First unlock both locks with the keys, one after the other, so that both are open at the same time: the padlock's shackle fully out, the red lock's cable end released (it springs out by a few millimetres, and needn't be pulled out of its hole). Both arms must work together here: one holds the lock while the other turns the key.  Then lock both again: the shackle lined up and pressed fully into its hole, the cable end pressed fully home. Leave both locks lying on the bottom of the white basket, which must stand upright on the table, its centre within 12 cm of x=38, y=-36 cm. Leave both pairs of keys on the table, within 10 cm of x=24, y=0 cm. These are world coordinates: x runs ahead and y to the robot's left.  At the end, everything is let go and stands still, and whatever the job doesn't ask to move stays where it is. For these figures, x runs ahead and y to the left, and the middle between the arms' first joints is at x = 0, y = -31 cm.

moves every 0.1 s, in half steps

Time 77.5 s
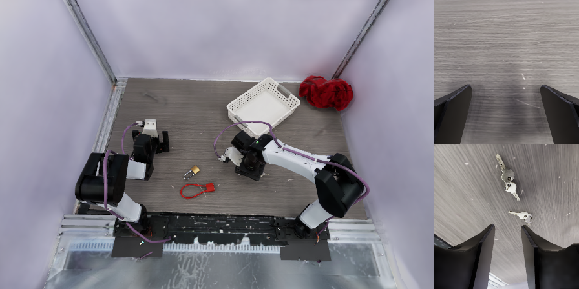C562 R543725336492599508535495594036 L435724381497539592600504501090

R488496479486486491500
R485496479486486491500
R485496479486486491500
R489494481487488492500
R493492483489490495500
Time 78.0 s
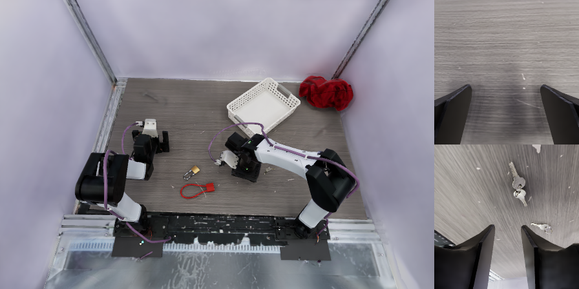C562 R541726334496600503529498596036 L435724381497539592600504501090

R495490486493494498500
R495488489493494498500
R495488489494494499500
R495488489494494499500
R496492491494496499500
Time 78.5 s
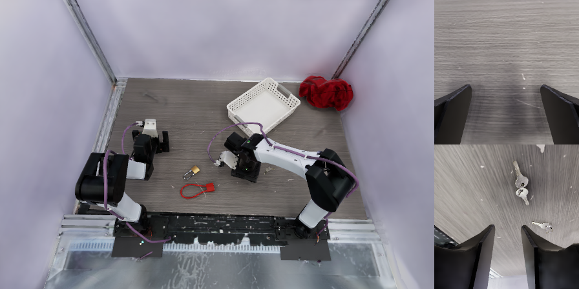C562 R541726334497600502527499596036 L435724381497539592600504501090

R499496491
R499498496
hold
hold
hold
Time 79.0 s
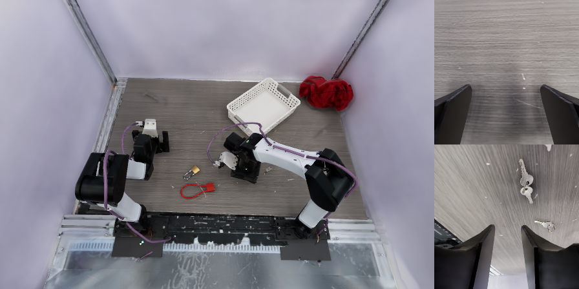C562 R540725332498600499526501596036 L435724381497539592600504501090

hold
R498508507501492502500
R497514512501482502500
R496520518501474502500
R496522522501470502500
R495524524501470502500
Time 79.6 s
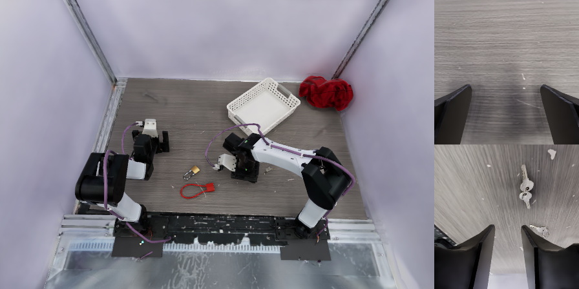C562 R540727334499600498515502599036 L435724381497539592600504501090

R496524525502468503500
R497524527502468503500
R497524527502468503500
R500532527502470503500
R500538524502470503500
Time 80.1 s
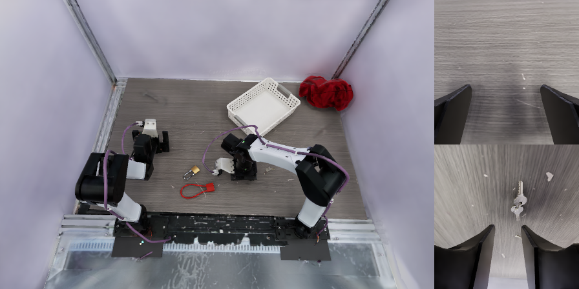C562 R539730337499600498497502600036 L435724381497539592600504501090

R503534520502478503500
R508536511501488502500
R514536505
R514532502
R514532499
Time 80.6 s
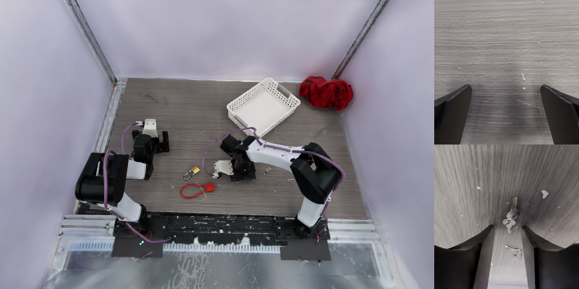C562 R538734340497600499486501599036 L435724381497539592600504501090

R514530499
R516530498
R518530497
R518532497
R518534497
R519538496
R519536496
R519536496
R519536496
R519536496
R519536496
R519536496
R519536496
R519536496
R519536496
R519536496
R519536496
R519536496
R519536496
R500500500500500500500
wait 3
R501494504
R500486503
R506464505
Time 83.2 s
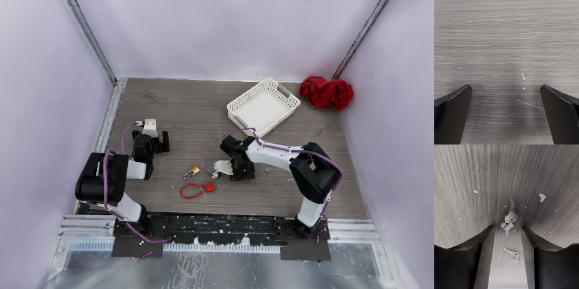C562 R537735340497600499486500599036 L435724381497539592600504501090

R515444507500504500500
R541436512500510500500
R566432519501516502500
R576438519501518502500
R577456518500518500500
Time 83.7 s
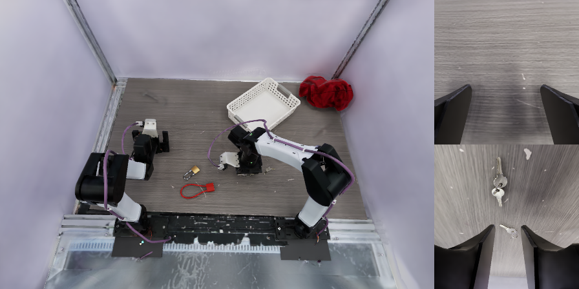C562 R543727343496600499492500600036 L435724381497539592600504501090

R569474514499514498500
R561484512499512498500
R557488510500512500500
R549488506501510502500
R538488502501506502500
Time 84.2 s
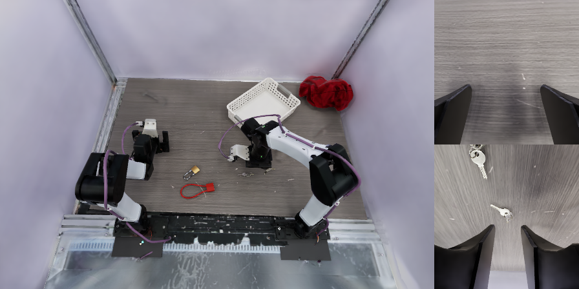C562 R554724348497600499501501600036 L435724381497539592600504501090

R535494497500506500500
R531500492
R531502492
R533504491499506498500
R534504492499506498500
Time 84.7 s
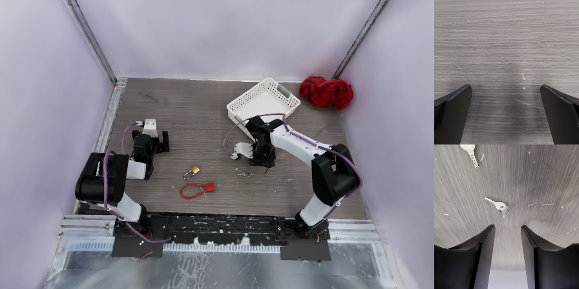C562 R557724349497600499503501600036 L435724381497539592600504501090

R531504492500506500500
R524502492
R519502491
R513500491
R513498491
R513498491
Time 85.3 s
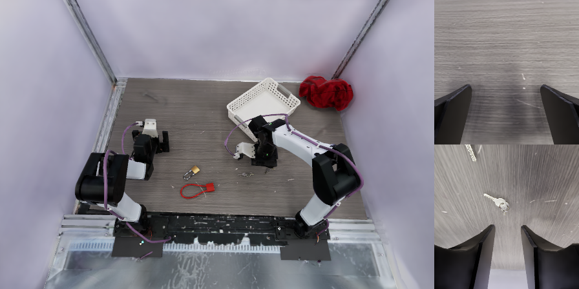C562 R559725349497600498504502600036 L435724381497539592600504501090

R513498491
R511498495
R506500498
hold
hold
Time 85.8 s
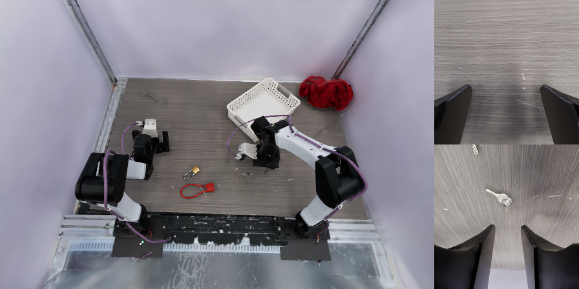C562 R561724348497600499505501600036 L435724381497539592600504501090

hold
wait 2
R498518501
R497534502500502500500
R497544500
R496546501
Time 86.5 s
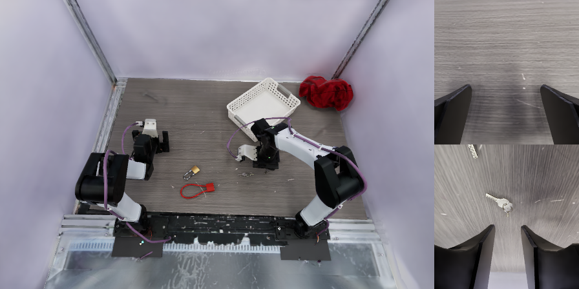C562 R561728347497600500505500600036 L435724381497539592600504501090

R497536502
R495534504
R497532502
R497530500
R499530498
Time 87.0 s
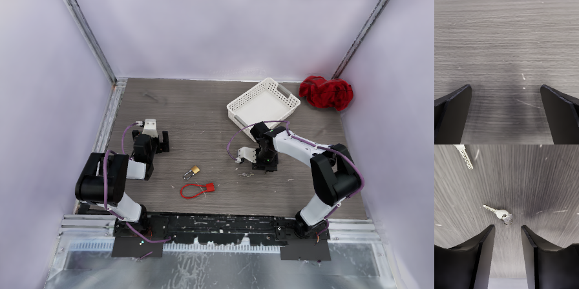C562 R561732347496600500505500600036 L435724381497539592600504501090

R497528500
R497524500
R499526498
R499524496
R499524496496504498500
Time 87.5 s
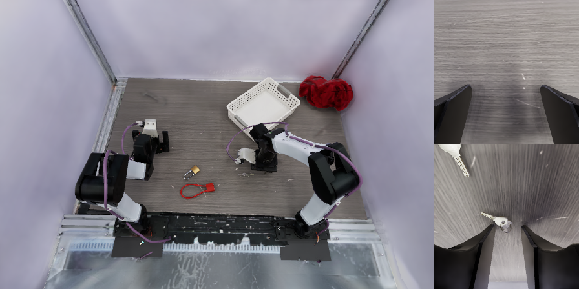C562 R560735348496600501505499600036 L435724381497539592600504501090

R501522494495504496500
R499518496495502496500
R499516496496502498500
R501516494496504498500
R501516494496504498500
R501516494495502496500
R501516494495502496500
R501516494496502498500
R501516494496502498500
R501516494496502498500
R501516494496502498500
R501516494496502498500
R501516494495502496500
R501516494496502498500
R496508495496502498500
R495500496495502496500
R492500496495502496500
R489500498496504498500
R486500501
R486500501
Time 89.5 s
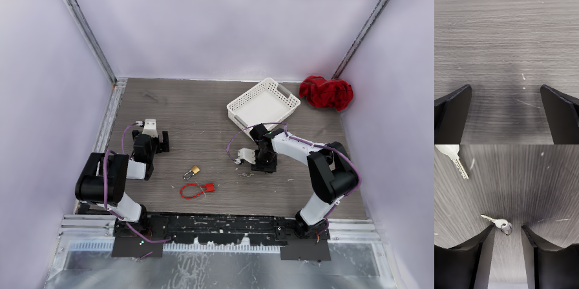C562 R560735348496600501506500600036 L435724381497539592600504501090

R485502503
R487502502
R487502502
R487502502
R487502502498502497494
R487502502499500498494
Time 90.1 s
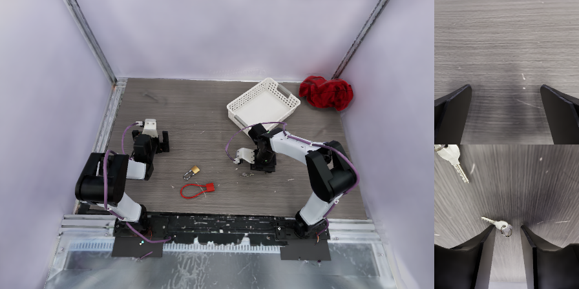C562 R560735348497600500507500600034 L435724381497539592600504501090

R491502501499500498489
R499502498497500500489
R500502500498500501489
R502502496498500501489
R502502496497500500490
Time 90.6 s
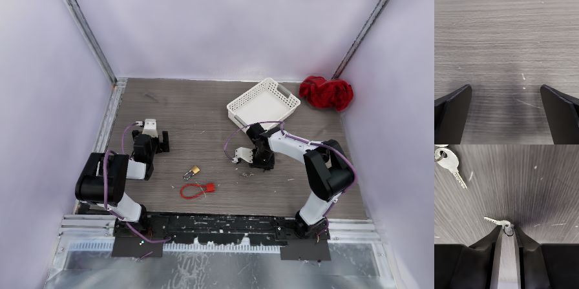C562 R558735348497600500507500600016 L435724381497539592600504501090

R502502496497500500491
R504502495497500500492
R504502495497500500495
R504502495497500500495
R504502495497500500504
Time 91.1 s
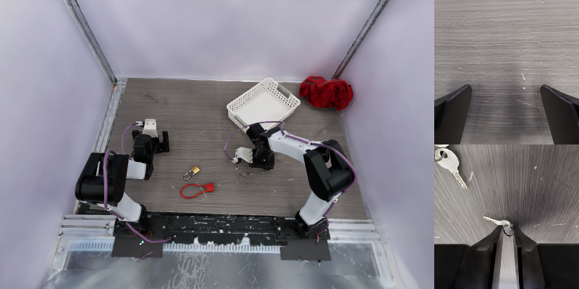C562 R558735348497600500507500600014 L435724381497539592600504501090

R502502496
R504502495
R502502496
R502502496
R502502496
R502502496
R501502494
R501502494
R501502494
R502502496
R502502496
R502502496
R501496494 L506498495497504502462
R501488494 L512496489495506504462
R500472497498502501500 L528490474487516509473
R500454503 L545482463483526515500
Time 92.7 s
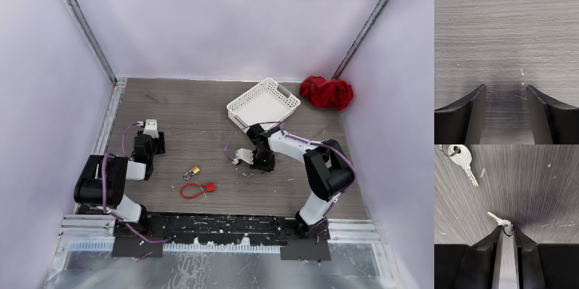C562 R559735345497600494506506600014 L436723379499542591600506498052

R495438516500510510500 L560478449477534519500
R485426533503516518500 L566482442470540524500
R479424540499526526500 L567492436464542526500
R479428535492530530500 L567496432463542527500
R477434529488534534500 L563504427461542528500
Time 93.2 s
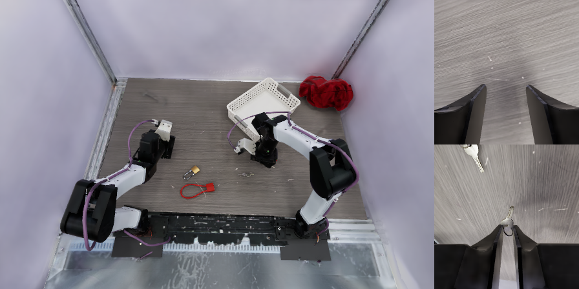C562 R557725347485598487517516597014 L449717370513554583595517474052

R476440525483534535500 L562510423460542529500
R474440522481536536500 L561508424460540529500
R469438522481534536500 L559506425461540528500
R469436522483536537500 L556502424464538529500
R469436522483536537500 L554500424464538529500
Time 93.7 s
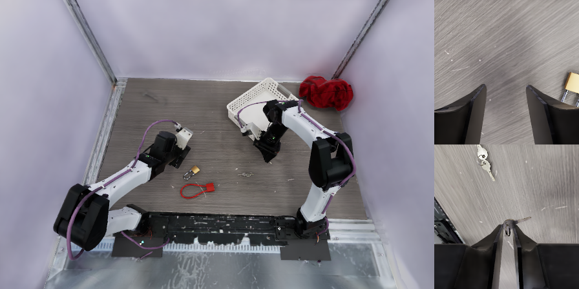C562 R553717349462589477532536588014 L463717358524572565581521446052

R469436522483536537500 L551500424465538530500
R469436525483536537500 L547502426465538530500
R462442530481536539500 L545506425464536531500
R459448532481536539500 L544506424465536533500
R455454537481536539500 L545502423465536533500
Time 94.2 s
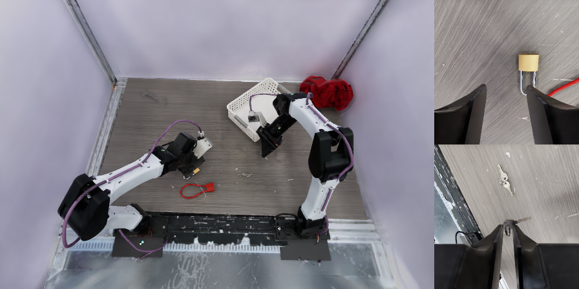C562 R549711352441576473539556573014 L474716348527585546563520425052

R452456540483536537500 L545500423466538532500
R453454544484536539500 L544500424466538532500
R453454547484538539500 L541500423465538530500
R452454550485538541500 L541504423464538531500
R452454552487538539500 L541508421464538531500
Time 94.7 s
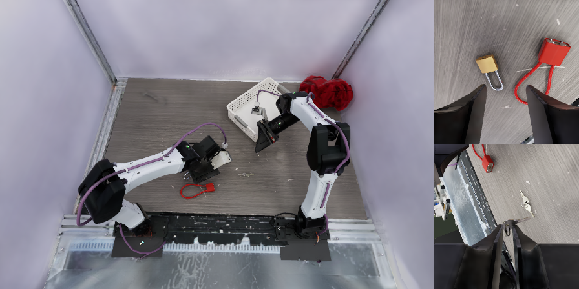C562 R540706355420555476539578548014 L488716336519595523538514409052

R452454557489538540500 L540512422465538530500
R452456557489538540500 L535516423465536530500
R456462555487538539500 L521512438470528524500
R456464552487538539500 L511506450477522519500
R457460553490536537500 L497500465482514513500
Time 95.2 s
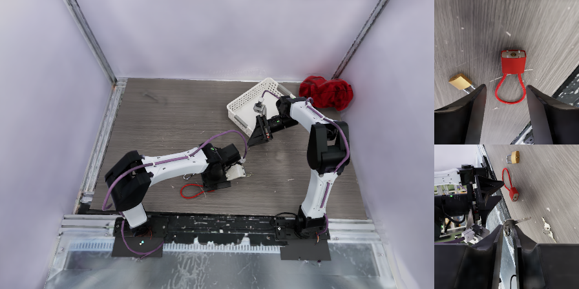C562 R533703361408536487532591527014 L497719328511599507520505402052

R458450558496532535500 L494494475487508509500
R458432561506528532500 L493496480490506507500
R457422566514526532500 L493496483492504506500
R455420560514524529500 L493498483492504506500
R451420558514520529500 L493498483492504506500
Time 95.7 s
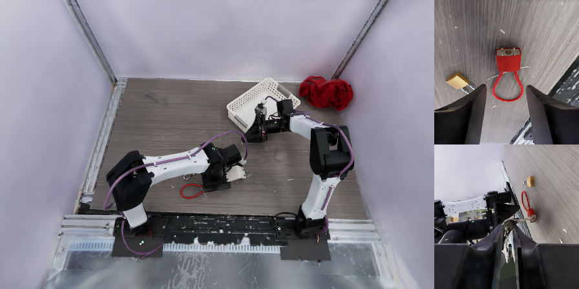C562 R527703367402521502521598503014 L497719326509600504518502402052

R448418555514520529500 L495498486494504505500
R453416551516520528500 L496498491495502504500
R459416545519518526500 L496498495
R463420541519518523500
R468432538519518519500
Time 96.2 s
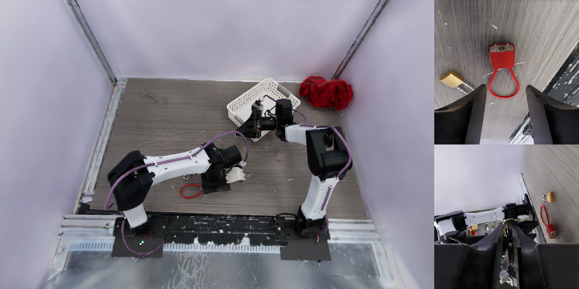C562 R521698372401511509511599496014 L496719325507600501516500401052

R471444536517520517500
R475454533513522515500
R478458528515520514500
R480456527517520513500
R480454527518520514500
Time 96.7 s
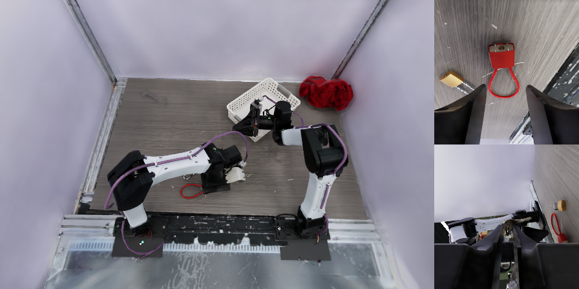C562 R518695375401505515504599490014 L496719325507600501516500401052

R483458525520518510500
R485462521521516509500
R490462517522514506500
R492464516522512506500
R491466514522512506500
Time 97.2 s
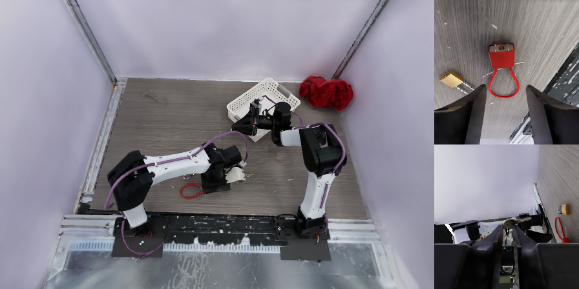C562 R517694376401503517501599489014 L496719325507600501516500401052

R492466513522512506500
R493468510521510505500
R494472509520508503500
R498474507517506503500
R501476504514504502500
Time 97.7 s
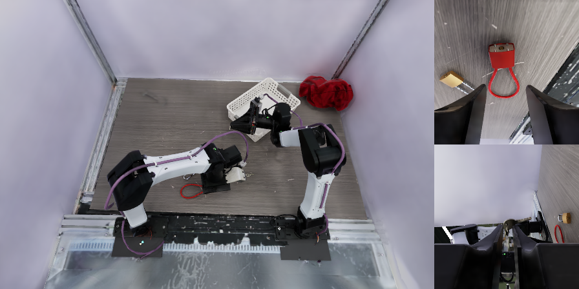C562 R516693378402501521500600494014 L496719325507600501516500401052

R500480500511500502500
R500484497507500500500
R500488497
R500492497
hold
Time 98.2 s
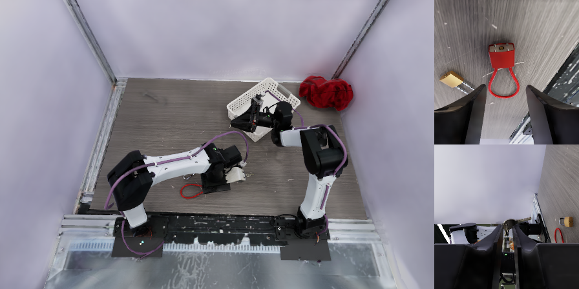C562 R516689378403499522499600500014 L496719325507600501516500401052

R500508500
R500510500
R500508500
R500506500
R500504500
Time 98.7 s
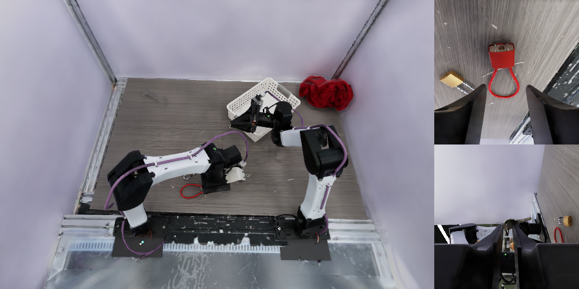C562 R516690378403500522499600499014 L496719325507600501516500401052

hold
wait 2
L508510504
L516518505502496499500
L520528507500494500500
L524532510502492499500
